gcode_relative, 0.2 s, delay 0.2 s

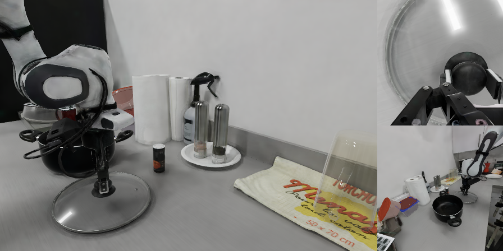R 494 -66 56, -1 -1 -100, 36 93 -1, 47. Camera 268 -605 399, 67 68 -31, 71 -70 2

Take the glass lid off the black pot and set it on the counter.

G91 G1 X0.3 Y0.1 Z0.1 A0.0 B0.0 C0.0 S6.5
